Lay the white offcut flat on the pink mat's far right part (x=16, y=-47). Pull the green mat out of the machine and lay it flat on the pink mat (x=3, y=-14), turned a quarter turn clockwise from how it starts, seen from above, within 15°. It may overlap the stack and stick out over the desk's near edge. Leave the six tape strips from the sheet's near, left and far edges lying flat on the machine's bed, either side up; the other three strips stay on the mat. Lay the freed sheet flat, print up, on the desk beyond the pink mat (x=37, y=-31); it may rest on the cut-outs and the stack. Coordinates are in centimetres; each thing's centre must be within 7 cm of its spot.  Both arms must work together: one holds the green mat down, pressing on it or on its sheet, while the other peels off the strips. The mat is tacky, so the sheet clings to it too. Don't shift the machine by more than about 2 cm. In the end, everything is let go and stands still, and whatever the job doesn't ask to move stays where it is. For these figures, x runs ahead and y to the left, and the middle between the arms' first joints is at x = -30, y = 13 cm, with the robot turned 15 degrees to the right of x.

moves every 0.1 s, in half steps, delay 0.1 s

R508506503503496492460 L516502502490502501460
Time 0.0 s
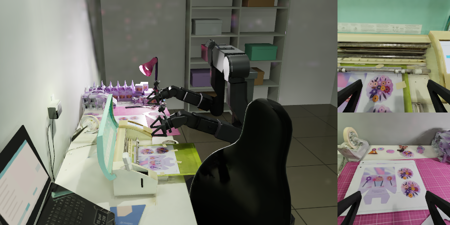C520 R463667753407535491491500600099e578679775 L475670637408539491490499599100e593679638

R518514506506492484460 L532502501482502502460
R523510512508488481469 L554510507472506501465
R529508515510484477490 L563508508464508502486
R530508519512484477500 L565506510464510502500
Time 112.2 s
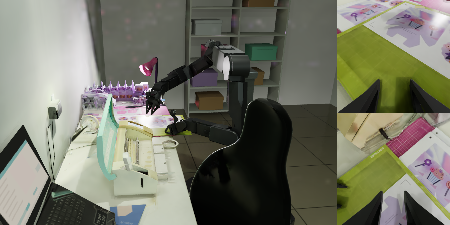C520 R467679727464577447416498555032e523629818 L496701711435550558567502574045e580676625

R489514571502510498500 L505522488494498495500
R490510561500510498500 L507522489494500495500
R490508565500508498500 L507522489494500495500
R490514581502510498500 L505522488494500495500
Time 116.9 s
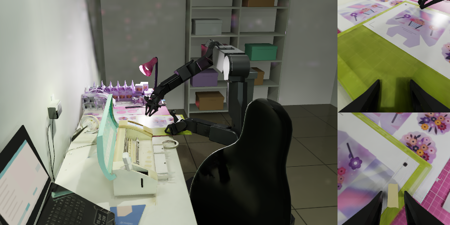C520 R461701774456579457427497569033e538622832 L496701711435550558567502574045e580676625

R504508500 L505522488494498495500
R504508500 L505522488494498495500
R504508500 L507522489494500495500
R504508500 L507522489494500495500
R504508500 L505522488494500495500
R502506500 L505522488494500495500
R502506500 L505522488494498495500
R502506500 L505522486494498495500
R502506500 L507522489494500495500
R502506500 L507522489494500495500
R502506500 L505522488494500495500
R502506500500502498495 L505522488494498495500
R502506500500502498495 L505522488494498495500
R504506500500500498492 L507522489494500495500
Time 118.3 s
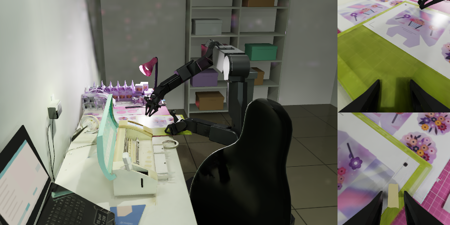C520 R461701774456578456427497568029e537623832 L496701711435550558567502574045e580676625

R504506504502502498492 L507522489494500495500
R502506504502502498492 L505522488494500495500
R501506506502502498492 L505522488494500495500
R503506508502502498492 L505522488494498495500
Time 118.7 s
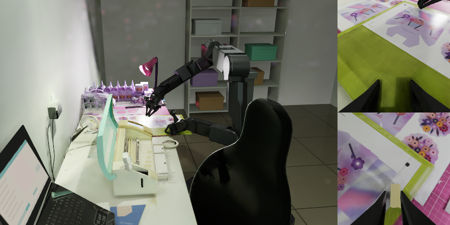C520 R461701773456578456427497568020e537623831 L496701711435550558567502574045e580676625

R503506506502500498492 L505522488494498495500
R506506505500500498493 L505522488494500495500
R506506505500500498494 L507522489494500495500
R506506505502500498495 L505522488494498495500
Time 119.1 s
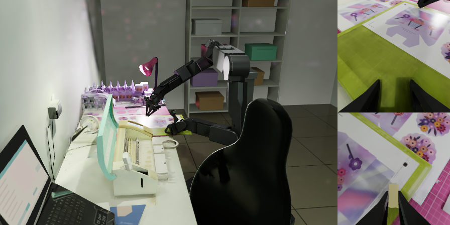C520 R461701774455578457428497569015e537623831 L496701711435550558567502574045e580676625

R506506505502500498495 L505522488494498495500
R506506505500500498506 L507522489494500495500
R506506503 L507522489494500495500
R501498506 L505522488494500495500
R497490506 L505522488494500495500
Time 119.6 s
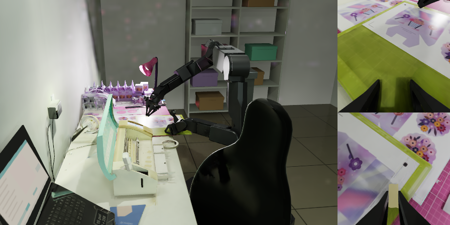C520 R461701774455578457428497569015e537623831 L496701711435550558567502574045e580676625

R497486506 L505522488494498495500
R496482504 L505522486494498495500
R496476500 L507522489494500495500
R496472500 L507522489494500495500
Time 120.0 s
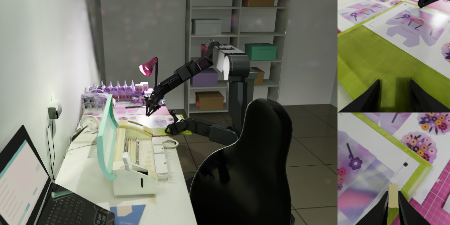C520 R461701774457580457427498569015e537622831 L496701711435550558567502574045e580676625

R494464501 L505522488494500495500
R492458501 L505522488494500495500
R488460501 L505522486494498495500
R486464497497500506500 L505522486494498495500
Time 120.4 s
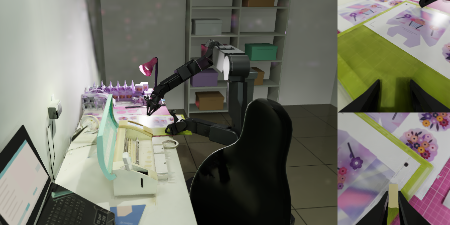C520 R463700775459581458427498569015e538622832 L496701711436550558568502573045e580676625

R486468497497500506500 L505522488494498495500
R486468495495500508500 L505522486494498495500
R486468497495500508500 L505522486494498495500
R486468497497500506500 L505522486494498495500
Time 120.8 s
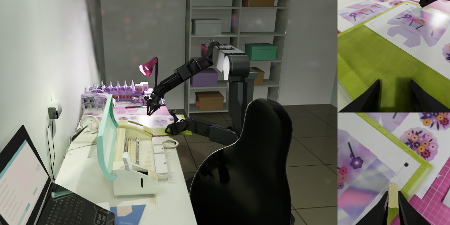C520 R463700775459581458427498569015e538621832 L496701711436550558568502574045e580676625

R490476495 L505522486494498495500
R489480493495500506500 L505522488494498495500
R491486493 L505522486494498495500
R496494500 L505522486494498495500
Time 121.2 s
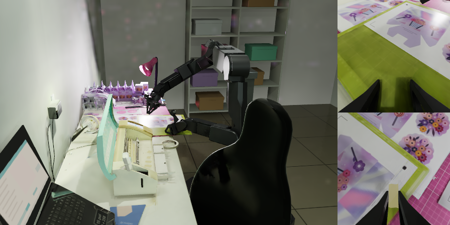C520 R462697774457580457427498569015e538620833 L496701711436550558568502574045e580676625

L505522486494498495500
L505522486494498495500
L505522486494498495500
R500472498 L505522486494498495500
R500444496 L505522486494498495500
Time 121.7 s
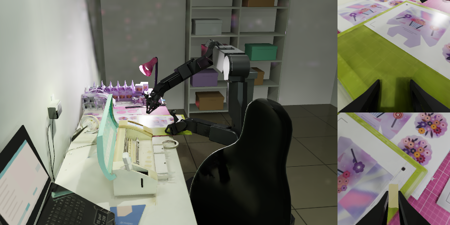C520 R462696774458580457428499569015e538619833 L496701711436550558568502574045e580676625

R499440468500496502500 L505522486494498495500
R502458438500492502500 L505522486494498495500
R512474417498490500500 L505522486494498495500
R515482405496488500500 L505522486494498495500
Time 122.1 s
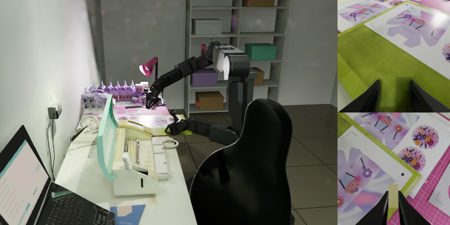C520 R462686768458581459427497568015e538618834 L496701711436550558568502574045e580676625

R513484407496488500500 L505522486494498495500
R511488411498490500500 L505522486494498495500
R510494437498492500500 L505522486494498495500
R512496437500490500500e486532479 L505522486494498495500
